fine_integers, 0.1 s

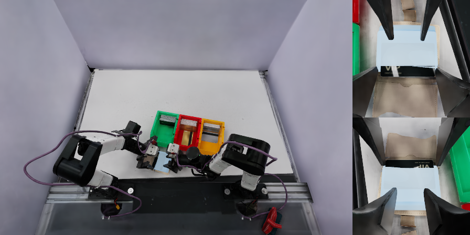R 139 58 33, 23 90 -36, 97 -25 1, 41. L 154 115 28, -19 -80 -56, -97 24 -1, 90. Camera -169 17 957, 52 -1 -86, 0 -100 1
13890,5815,3272,-16876,-13146,-11654,4085,15363,11538,2808,14026,-17885,7485,8979

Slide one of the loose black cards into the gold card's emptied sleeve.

13795,5534,2732,-17119,-13298,-11434,4194,15490,12663,2956,13652,-17446,7658,8930
